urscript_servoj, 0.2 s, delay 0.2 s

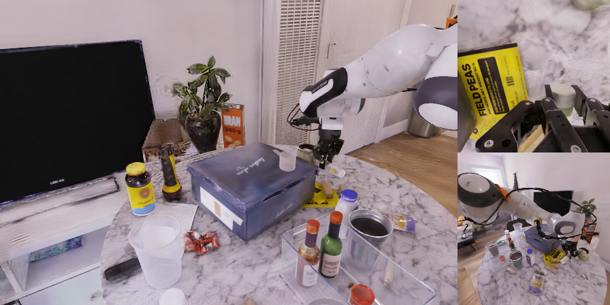R joints 8 69 -47 -72 52 122 150, 678 -288 60, 0 -2 -100, -27 -96 2, 30. Camera 267 592 577, 65 -61 -45, -70 -71 -3
servoj([0.1434, 1.2058, -0.8127, -1.2641, 0.9053, 2.1239, 2.6174])
rq_move(168)

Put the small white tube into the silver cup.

servoj([0.1513, 1.1774, -0.8112, -1.3058, 0.9064, 2.1243, 2.6095])
rq_move(254)
